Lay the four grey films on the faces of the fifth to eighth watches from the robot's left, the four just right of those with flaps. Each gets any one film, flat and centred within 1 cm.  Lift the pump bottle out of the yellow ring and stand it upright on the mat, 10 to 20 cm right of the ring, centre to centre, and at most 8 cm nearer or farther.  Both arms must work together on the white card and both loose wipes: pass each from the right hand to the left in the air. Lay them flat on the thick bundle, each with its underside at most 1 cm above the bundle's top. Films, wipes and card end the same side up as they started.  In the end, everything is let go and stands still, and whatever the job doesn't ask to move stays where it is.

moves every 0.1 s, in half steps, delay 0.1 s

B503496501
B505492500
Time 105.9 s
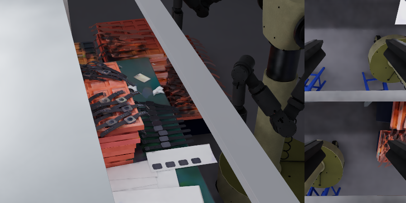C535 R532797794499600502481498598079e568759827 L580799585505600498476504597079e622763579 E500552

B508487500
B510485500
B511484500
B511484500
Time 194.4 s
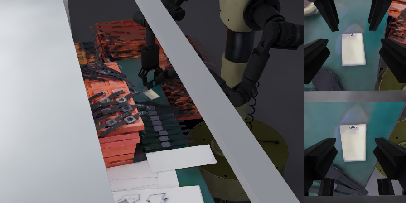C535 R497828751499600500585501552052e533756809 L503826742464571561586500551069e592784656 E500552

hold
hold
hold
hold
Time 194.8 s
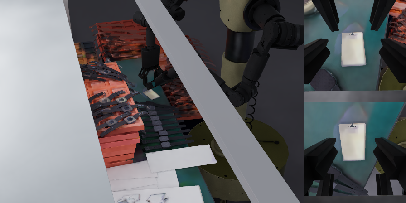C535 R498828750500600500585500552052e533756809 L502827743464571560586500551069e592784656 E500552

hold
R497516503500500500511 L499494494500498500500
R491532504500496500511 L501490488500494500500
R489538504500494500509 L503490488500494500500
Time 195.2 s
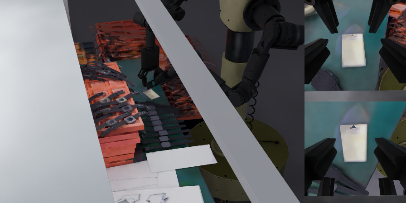C535 R497831751500600499585501553059e533756810 L502824742462570560585500553069e593785656 E500552

R491542504500494500500 L504492491500494500500
R495534503 L501496494e499498485
R498522502 Le492496482
R500512500
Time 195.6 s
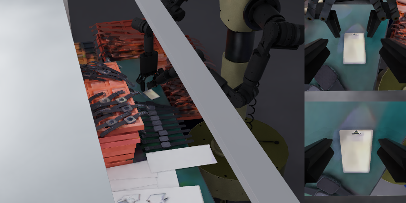C535 R495838751500600499583501555061e533757811 L503823741461571559583500555069e594785655 E500552

Re492496506
Re492496506
hold
hold
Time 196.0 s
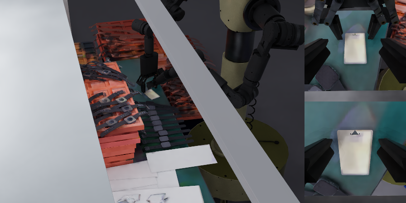C535 R496839751500600500583500556061e533757811 L503823741461571559583500555069e593785654 E500552

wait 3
R500508502
R498516502
R500518500
R500518500
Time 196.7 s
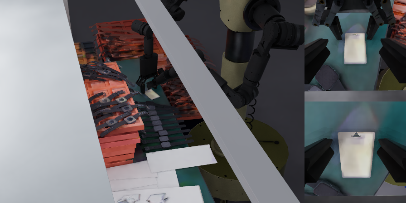C535 R495841751500600500583501555061e533757811 L503823741461571559583500555069e593785654 E500552

R500510500
hold
hold
hold
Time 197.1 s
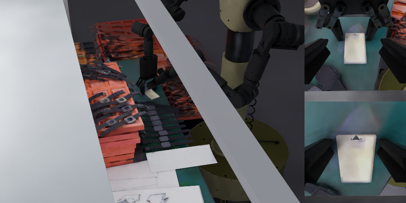C535 R495842752500600500583500555061e533757811 L503824741461571559583500555069e593785654 E500552

R500500500500500500495
R500500500500500500495
R500500500500500500495
R500500500500500500495
R500500500500500500495
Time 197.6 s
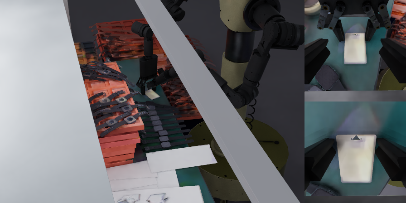C535 R495842752500600500583500555056e533757811 L503824741461571559583500555069e593785654 E500552

R500500500500500500495
hold
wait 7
R500500500500500500511
R500500500502500500511
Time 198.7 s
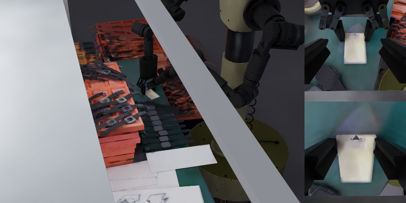C535 R495842752500600500583500555053e533757811 L503824741461571559583500555069e593785654 E500552

R500502500502500500510
hold
hold
hold
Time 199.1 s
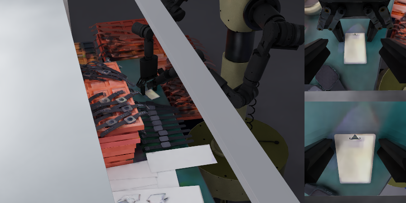C535 R495843752500600500583500555061e533757811 L503824741461571559583500555069e593785654 E500552

hold
hold
hold
R502502500
R502504500
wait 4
R500500500500500500495
R500500500500500500495
R500500500500500500495
R500500500500500500495
R500500500498500500495
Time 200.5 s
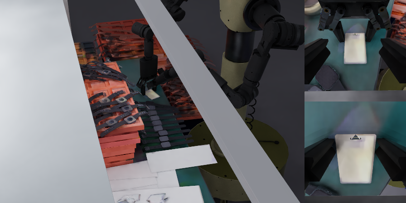C535 R495843752500600500583500555057e533757811 L503824741461571559583500555069e593785654 E500552

R500500500498500500495
hold
hold
hold
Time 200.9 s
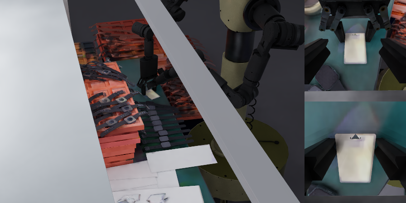C535 R495843752500600500583500556054e534757811 L503824741461571559583500555069e593785654 E500552

hold
hold
hold
hold
hold
R500498498
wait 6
R500492500
R500484500
R500476500 L496508507
R500470500 L493518513
R500462500 L490524516
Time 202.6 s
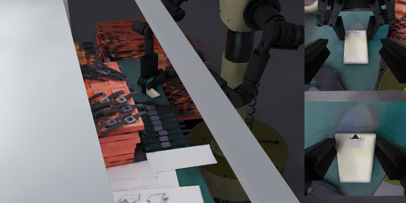C535 R496839752500600500583500556054e533757811 L502825741461571559583500556069e593785654 E500552

R500456500 L487526520
R500468500 L490522516
R500480500e487484503 L491516512
R500490500e489486504 L494508507e491496496
